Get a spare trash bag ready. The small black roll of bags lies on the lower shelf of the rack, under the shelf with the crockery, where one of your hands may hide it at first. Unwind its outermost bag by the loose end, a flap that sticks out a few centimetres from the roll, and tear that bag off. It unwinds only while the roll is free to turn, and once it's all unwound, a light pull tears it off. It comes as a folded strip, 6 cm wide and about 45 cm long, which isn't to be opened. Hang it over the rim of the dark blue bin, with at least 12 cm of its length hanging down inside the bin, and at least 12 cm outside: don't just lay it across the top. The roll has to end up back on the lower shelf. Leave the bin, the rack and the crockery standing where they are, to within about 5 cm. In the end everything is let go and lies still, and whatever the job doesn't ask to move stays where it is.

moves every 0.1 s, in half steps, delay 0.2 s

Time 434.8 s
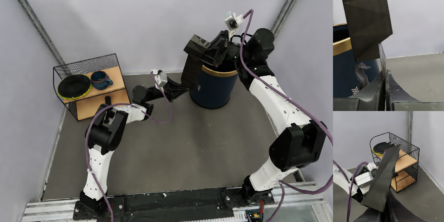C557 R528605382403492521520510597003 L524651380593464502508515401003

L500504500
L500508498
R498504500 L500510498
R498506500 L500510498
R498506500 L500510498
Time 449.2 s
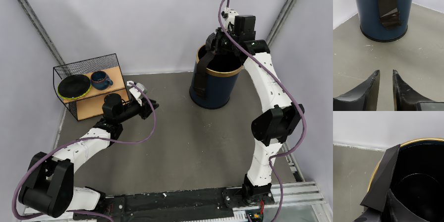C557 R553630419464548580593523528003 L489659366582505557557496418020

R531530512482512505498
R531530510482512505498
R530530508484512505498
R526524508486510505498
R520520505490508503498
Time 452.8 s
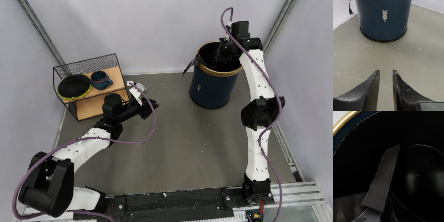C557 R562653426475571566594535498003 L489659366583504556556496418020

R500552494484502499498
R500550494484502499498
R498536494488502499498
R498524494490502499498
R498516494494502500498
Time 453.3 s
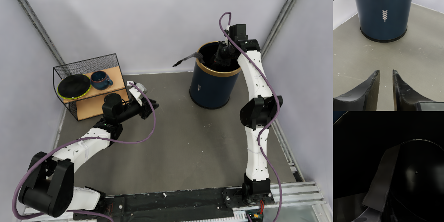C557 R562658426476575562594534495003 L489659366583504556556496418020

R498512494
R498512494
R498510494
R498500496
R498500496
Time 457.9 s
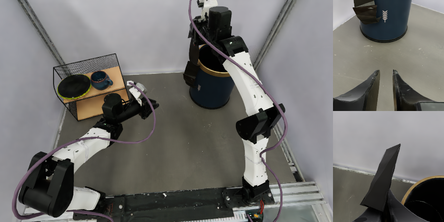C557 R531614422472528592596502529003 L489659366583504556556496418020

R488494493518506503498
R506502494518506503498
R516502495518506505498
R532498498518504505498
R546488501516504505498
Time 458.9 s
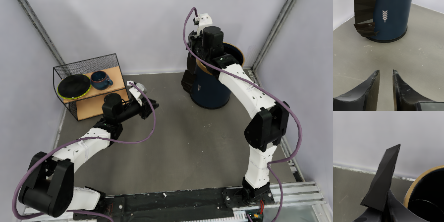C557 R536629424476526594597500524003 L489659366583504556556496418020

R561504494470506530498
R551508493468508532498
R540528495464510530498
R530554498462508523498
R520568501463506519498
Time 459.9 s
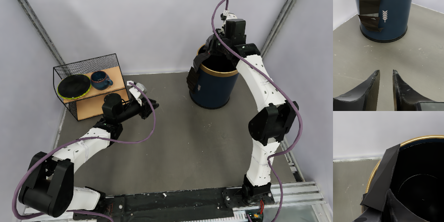C557 R552634424479547586596527509003 L489659366583504556556496418020

R516528503485506509498
R514526505487504507498
R510522503490502505498
R506516502494502504498
R506510504
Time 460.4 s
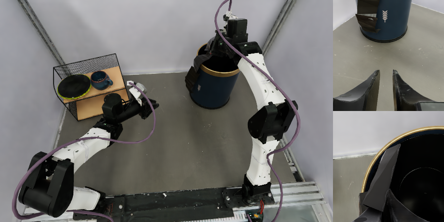C557 R554636424478551583595531505003 L489659366583504556556496418020

R506510504
R504510504
R504510504
R504510504
R502508504
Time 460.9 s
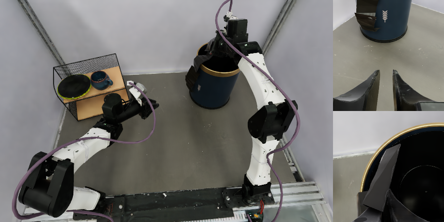C557 R554636424478552583594532505003 L489659366583504556556496418020

R502506502
hold
hold
hold
hold
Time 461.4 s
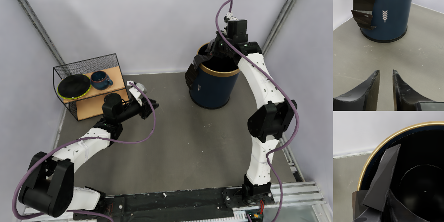C557 R554638424479553582594533504003 L489659366583504556556496418020

R502516500492504505498
R506536498483508511498
R508552499475512514498
R508562497471514516498
R504546496477510512498
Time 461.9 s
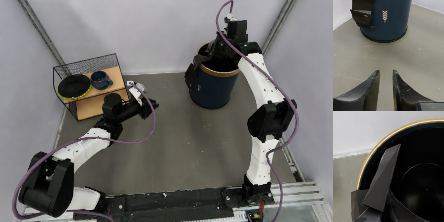C557 R555641424479556580593536500003 L489659366583504556556496418020

R501538492479508511498
R499526492483506509498
R498522494485506507498
R498518494490506505498
R498520494490504503498
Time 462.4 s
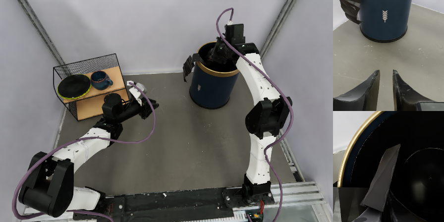C557 R555648424479563574591541490003 L489659366583504556556496418020

R498518494490504503498
R498522494488504503498
R496526496488504503498
R496526496488504503498
R498516494492504501498
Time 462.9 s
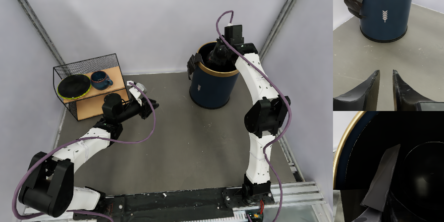C557 R555651424480567572590542486003 L489659366583504556556496418020

R498508496494502502498
R498500496
R498500496
hold
hold
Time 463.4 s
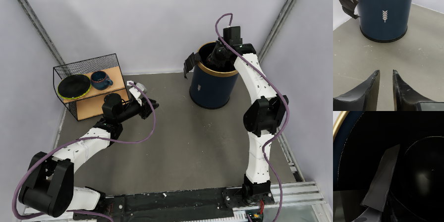C557 R555654424480569569589543483003 L489659366583504556556496418020

hold
hold
hold
hold
hold
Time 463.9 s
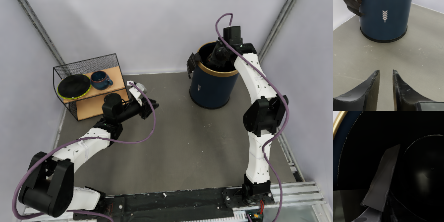C557 R555654423480570569589543482003 L489659366583504556556496418020

hold
hold
hold
hold
hold
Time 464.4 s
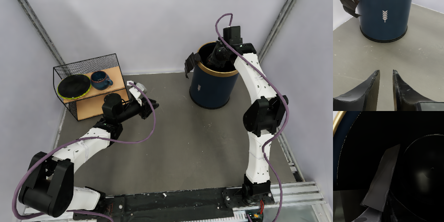C557 R555654423480570569589543482003 L489659366583504556556496418020

R498498500500500500514
R498500500500500500510
R498498500500500500508
hold
hold
hold
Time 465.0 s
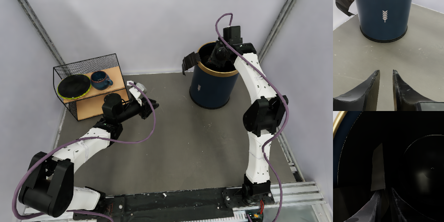C557 R555654423480570569589543482013 L489659366583504556556496418020

R500500500500500500511
R502500500500500500511
R502500500500500500509
hold
hold
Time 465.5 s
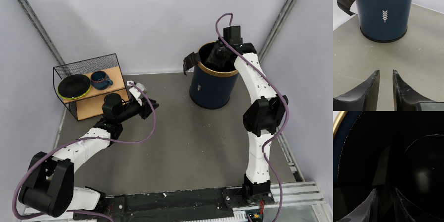C557 R555654423480570569589543482023 L489659366583504556556496418020

hold
R503490488
R506478474
R509468463
R511456451
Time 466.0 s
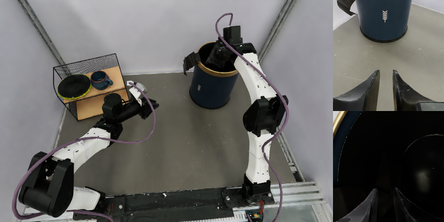C557 R555654423480570568589543482023 L489659366583504556556496418020

R514442441
R516428437
R516424437506500500500
R518432437
R515452451
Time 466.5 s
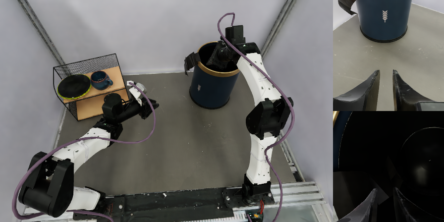C557 R556649417480571568589542482023 L489659366583504556556496418020

R513474463
R510488475
R509494481
R509490481
R509488483
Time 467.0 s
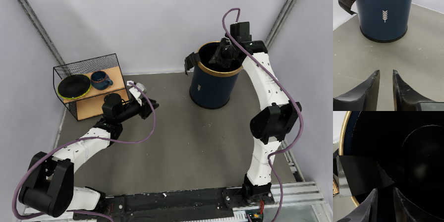C557 R557644413480570568589543482023 L489659366583504556556496418020

R509486485
R507482488
R504484494
R502494498
R500504502
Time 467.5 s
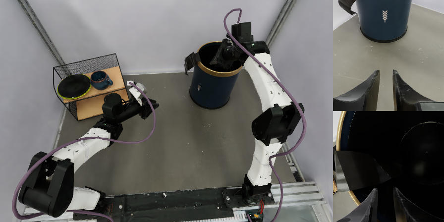C557 R558642410480570569589543482023 L489659366583504556556496418020

R498510504
R500510504
R500510504
R500510504
R500508504
R500506504
R500506504
R500506504
R500506504
R500506504
R500506504
R500504504
R500504504
R500504504
R502474494510494495500
R507440486523486488500
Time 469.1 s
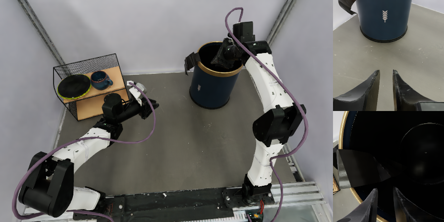C557 R558642410480570569589542482023 L489659366583504556556496418020

R510418477533480480500
R512394465542476477500
R513376457548474475500
R513372455552474476500
R511384459550472473500
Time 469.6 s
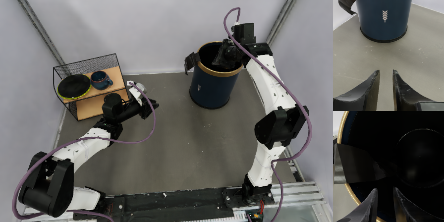C557 R560638408480565573594534495023 L489659366583504556556496418020

R511402461546472473500
R508426474535480480500
R505444484525486488500
R501456490516492495500
R499464492512496499500
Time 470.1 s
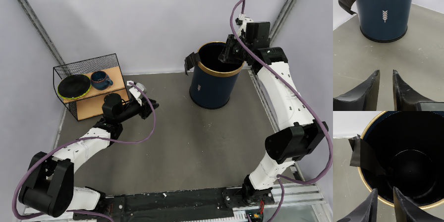C557 R562626402477552582597520514023 L489659366583504556556496418020

R499466490510498501500
R499466490510498501500
R499468490510500501500
R501472490508500501500
R501478492
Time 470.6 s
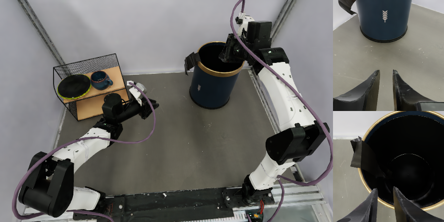C557 R562625403476551583597519516023 L489659366583504556556496418020

R498492496
R498506500
R498510504
R498510504
R498510502
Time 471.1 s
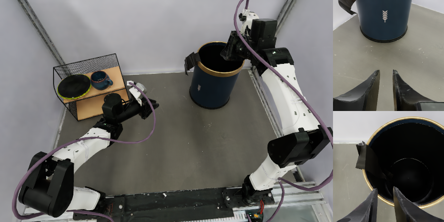C557 R563621401476547585597519517023 L489659366583504556556496418020

R498510502
R498510502
R500510502
R500510502
R500510502
R498510502
R498510502
R500508502
R500508502
R500508502
R500506502
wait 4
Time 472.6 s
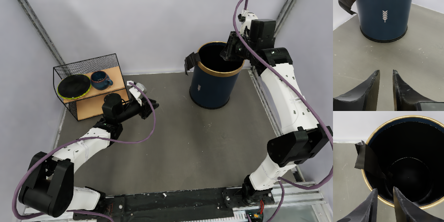C557 R563622402476547585597519517023 L489659366583504556556496418020

hold
hold
hold
hold
hold
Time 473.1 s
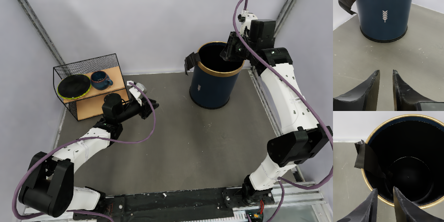C557 R563622401476548584597519517023 L489659366583504556556496418020

hold
hold
hold
hold
hold
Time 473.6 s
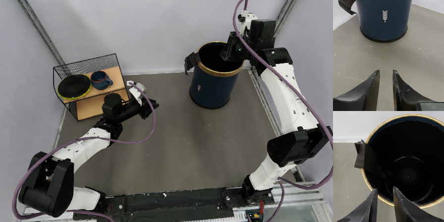C557 R563622401476548584597519517023 L489659366583504556556496418020

hold
hold
hold
hold
hold
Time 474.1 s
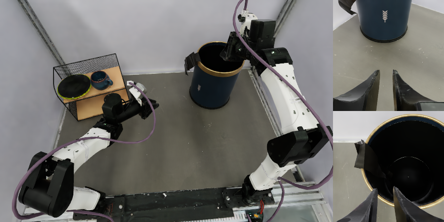C557 R563622401476548584597519517023 L489659366583504556556496418020

done
